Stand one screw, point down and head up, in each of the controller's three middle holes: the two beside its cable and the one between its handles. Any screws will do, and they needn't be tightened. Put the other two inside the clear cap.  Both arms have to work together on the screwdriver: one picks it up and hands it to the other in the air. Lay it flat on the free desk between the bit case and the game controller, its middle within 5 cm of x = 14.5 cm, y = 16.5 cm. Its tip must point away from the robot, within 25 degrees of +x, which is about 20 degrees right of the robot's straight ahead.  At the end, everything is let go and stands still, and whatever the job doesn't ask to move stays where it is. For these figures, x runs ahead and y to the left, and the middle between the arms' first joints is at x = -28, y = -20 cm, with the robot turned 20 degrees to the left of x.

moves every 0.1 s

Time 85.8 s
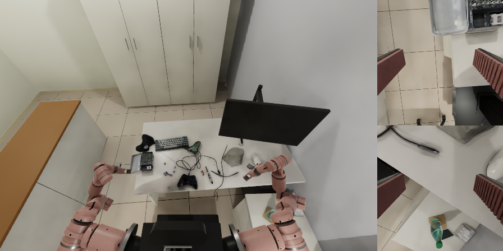C551 R599771361499596529577482561082e628743314 L380772365501595530600499499082e355747316

R493500500500501501460
R486499500500503501460 L499499502
R471499499499505502460 L499498502
R460499499499507504473e481494516 L500499500
R446501498499509505488e472494517
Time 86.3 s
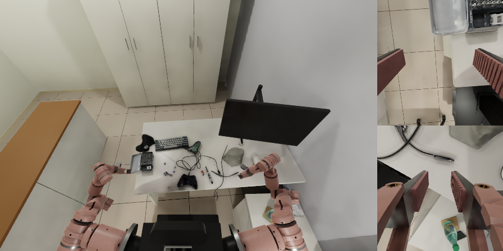C551 R585772359498596527583487554028e619743318 L380772365501595530600499499082e355747316

R438504497498510504500
R430510497498511505500
R429516496498511506500
R435522496497510505500e458508495
R442527496497509504500e466507492
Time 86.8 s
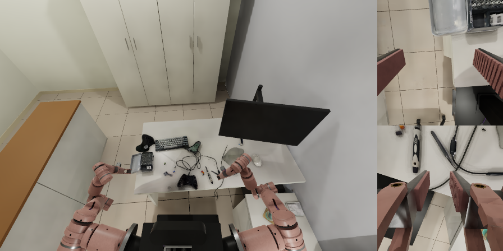C551 R550781358495597524594497535027e595746320 L380772365501595530600499499082e355747316

R457525497498507503500
R467523497499505502500
R481516499499503501500
R492510498
R498505500
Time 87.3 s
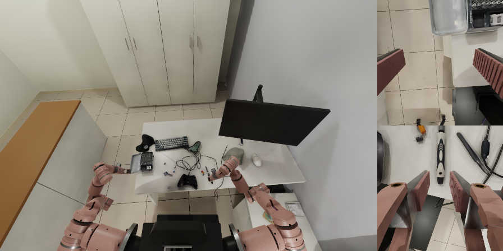C551 R538789358493597523596500530027e586749316 L380772365501595530600499500082e355747316

R500502501
hold
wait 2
R501504502497501499500
R500507502495501499500
R499513503490500497500
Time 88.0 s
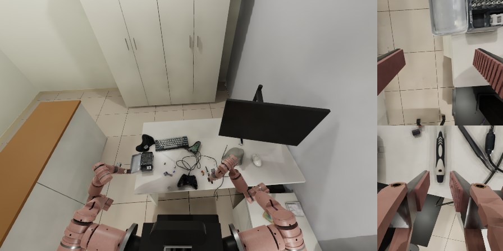C551 R538793357495599516596500528027e585748316 L380772365501595530600499500082e355747316

R500519505485500495500
R500519504487501496500
R499517503491501498500
R499514502496500499500
R500512501
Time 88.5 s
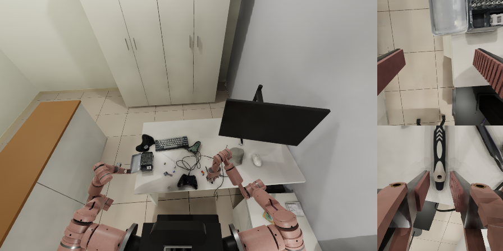C551 R538801359500600499596500528027e580744320 L380772365501595530600499500082e355747316

R500509500
R501506499
R501503500500500500492
R500501500500500500492
R500500500500500500485
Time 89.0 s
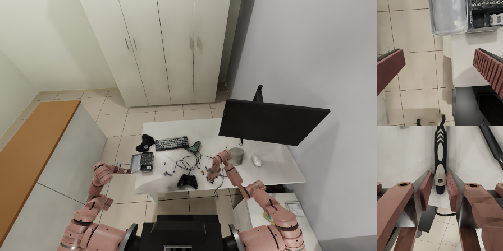C551 R537803360499600500596501528018e580745319 L380772365501595530600499500082e355747316

R500500501500500500487
R501500501500500499489
R501500500500500499494
R500500500500500500494
R500500500500500500493
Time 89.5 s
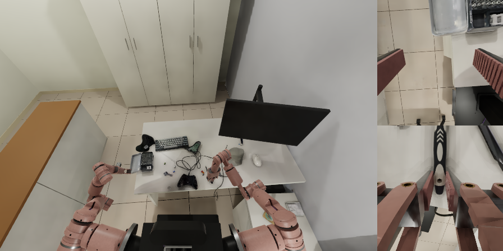C551 R537803360500600500596500528015e580745320 L380772365501595530600499500082e355747316

hold
hold
hold
R500497500 L505499501500500499460
R500494500 L510498501499501498460
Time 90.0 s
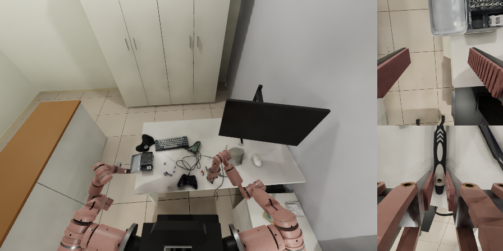C551 R537803359500600500596500528015e580744320 L381772365502595530600498499063e356746317

R496485500 L521496502499501496465e499492508
R492476500 L530494503498501493484e500490511
R485464501 L539492504497503492500
R480457501 L548490506497503490500
R474458502500501503490 L553489506497503488500e516492515
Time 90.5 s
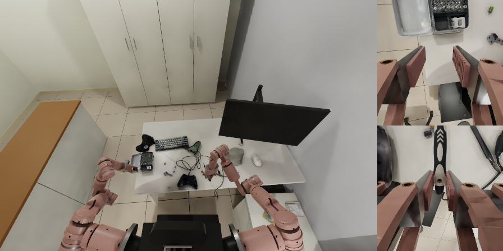C551 R531787359500600499596500528015e573737324 L401768367518595525598482497037e362743323

R471462501500502505490 L554489505497503488500e513491514
R467473500499505510490 L552490505497503489500
R463482499499507514490 L554489505497503489500
R461488499498508516490 L554489505497503489500
R459492499498509517490 L555489505497503488500
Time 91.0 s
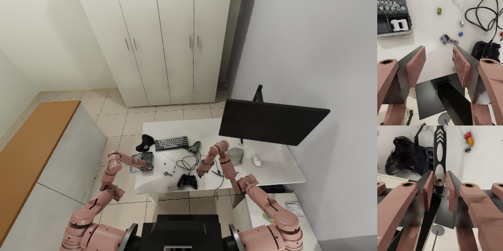C551 R512775360478597500596522516015e565733324 L430763369539590518592462493037e373740329

R459494498498509518490 L555489504496503488500
R459494498498509518490 L554489504496503489500
R460495498497509518490 L553489504497503489500
R459494498498509518490 L553489504497503489500
R464495498498508516490 L549493504497503490500
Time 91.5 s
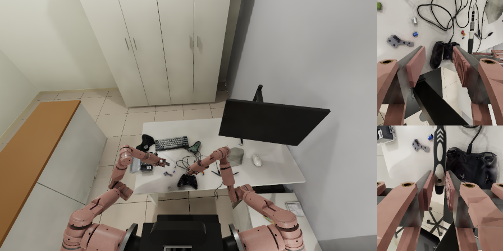C551 R490771360447585504585553500015e560741315 L459757371558581509582443492037e386739330

R468495498498507514490 L544497504497502491500
R478497498498505510490 L535504502498501494500
R487499498499503506490 L529509501499501496500
R494500500 L520511501
L513512501
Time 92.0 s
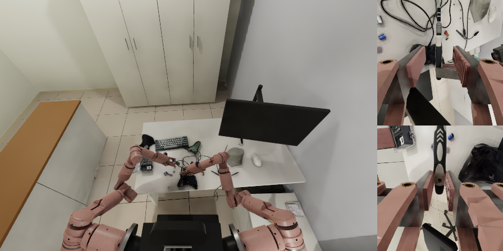C551 R481770360436577506577564493015e558745309 L474760372565576506576436492037e393740329

L508509500
L504506499
L502503500
hold
hold
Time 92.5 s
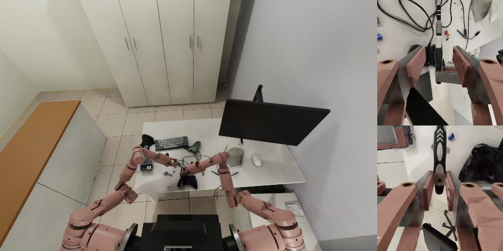C551 R481770360436577506577564493015e558745309 L476762372565576506576436492037e394741328

hold
L502503500
L505506499
L509512499
L513517499
L512516499
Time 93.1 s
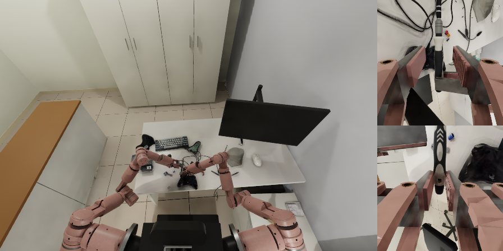C551 R481770360436577506577564493015e558745309 L480767372565576506576436492037e396743326

L510513499
L507509499
L504505499
L501502500500500500492
L500501500500500500492
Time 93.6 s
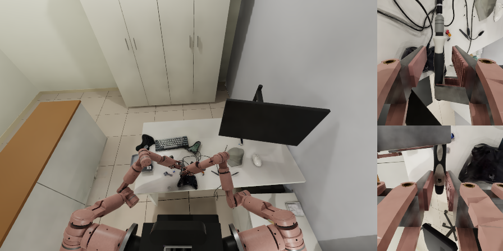C551 R481770360436577506577564493015e558745309 L483771372565576506576436492032e397744325

L500500500500500500483
L500500500500500500483
L500500500500500500485
L500500500500500500489
L500500500500500500490
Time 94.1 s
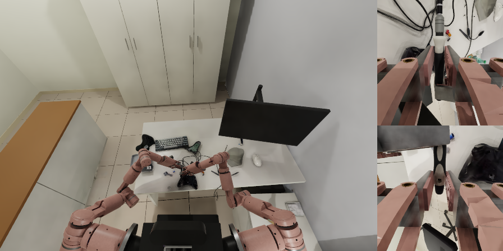C551 R481770360436577506577564493015e558745309 L483771372565576506576436492015e397744325

L500500500500500500494
L500500500500500500494
L500500500500500500494
hold
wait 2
R500500500500500500518
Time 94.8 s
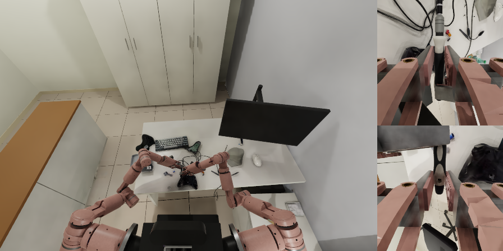C551 R481770360436577506577564493016e558745309 L483771372565576506576436492015e397744325

R500499500500500500517
R500500500500500500514
hold
hold
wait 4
R504495499
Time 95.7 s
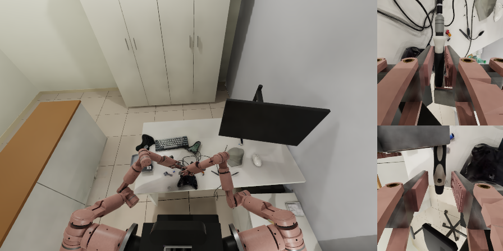C551 R481770360436577506577564493030e558745309 L483771372565576506576436492015e397744325

R508490499
R515483500 L499501501
R521478501501499499500 L498501501500501501490
R524482505504495497500 L490504505500501505490
R525488508507492495500 L482507509501501507490
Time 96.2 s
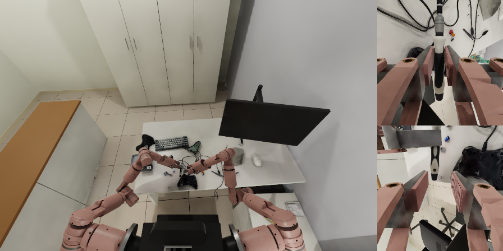C551 R491762360438579505579562499030e562742315 L480772373562579505579439491015e396742327

R530495513510487492492 L472512515502502511490
R534499517511483490492 L463515519503503515490
R540500521513480489487 L459515522503504516490
R544500523514477487492 L458516522503504516490
R546504524513475486500 L458516522503503517490
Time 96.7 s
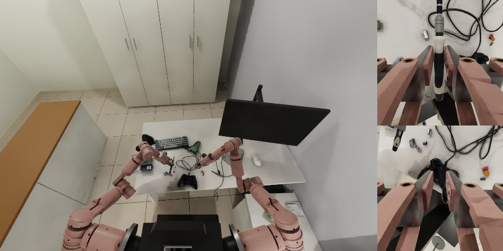C551 R512762369454589504581540543017e574734328 L460781383538592506591463483015e392734334

R547507524512474487500 L458516522503503517490
R548515524510474487500 L458516522503504517490
R547521523509474487500 L458516522503503517490
R547525523508474487500 L463517519503503515490
R548527523507473487500 L468519516502503513490
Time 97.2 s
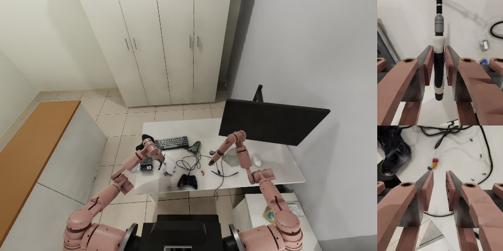C551 R534771379473596502557515581016e588726335 L441790394512599510597491476015e391726339

R548527522505472487500 L478522511501502508490
R548528522504473487500 L487523507501501505490
R543528520502476489500 L494522502
R538528517501478490500 L499520499
R529527512501483492500 L500515499
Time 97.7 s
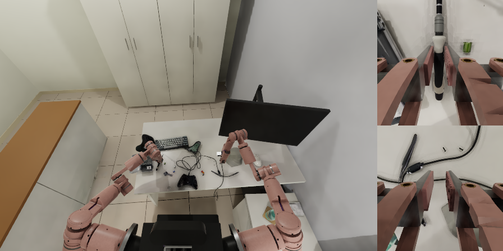C551 R558788390495600500508501600016e595720337 L434801398503599512597500474015e391727338

R522527509500488494500 L500510499
R513526505499494497500 L500506500
R507523502499498499500 L500504500
R502516500 L500502500500500500515
R501511499 L500500500500500500515
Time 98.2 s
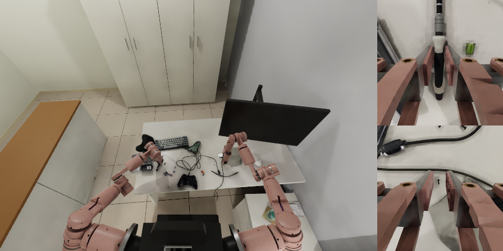C551 R564798394499600499500501600016e594720337 L434804398503599512597500474021e391728338

R500505499 L499501499500500500512
hold
L500497500
L500493500
L499486499
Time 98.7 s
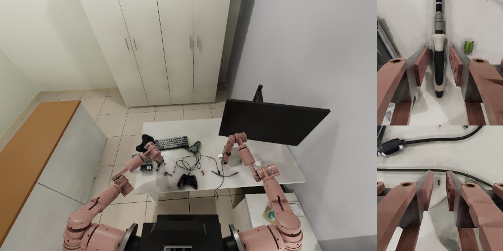C551 R564799393499600499500501600016e594721337 L434802397503599512596501473028e391728338

L499479499
L493472495
L486467490
L476465483
L470464478
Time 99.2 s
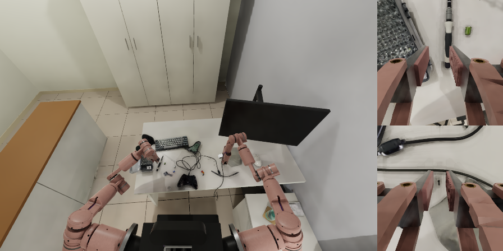C551 R564799393499600499500501600016e594721337 L426785391503599512596501473028e384727339

L469468478
L472471480
L480480486
L488488492
L494495496
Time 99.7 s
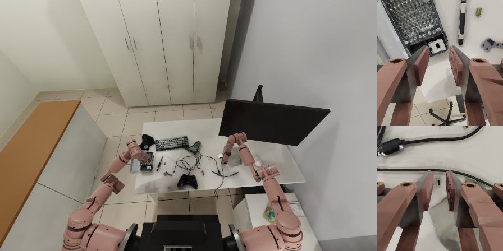C551 R564799393499600499500501600016e594721337 L416774384503599512596500473028e375728338

L498499499
hold
hold
R502503500501499500500
R504506499500498500500
R506510499500498500500
